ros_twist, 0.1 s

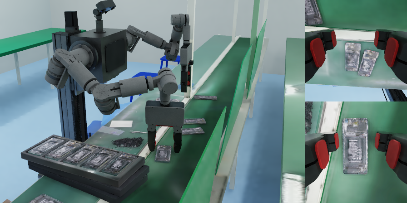R 464 -243 17, -10 32 -94, 97 24 -2, 106. L 387 442 120, 2 1 -100, 3 -100 -1, 106. Camera 943 -1739 836, -32 88 -34, 94 34 0

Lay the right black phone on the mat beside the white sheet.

right_twist: {linear: {x: 0.012, y: -0.003, z: 0.004}, angular: {x: 0.00, y: 0.00, z: 0.00}}
right_gripper: {position: 0.106}
left_twist: {linear: {x: 0.000, y: 0.000, z: 0.000}, angular: {x: 0.00, y: 0.00, z: 0.00}}
left_gripper: {position: 0.106}
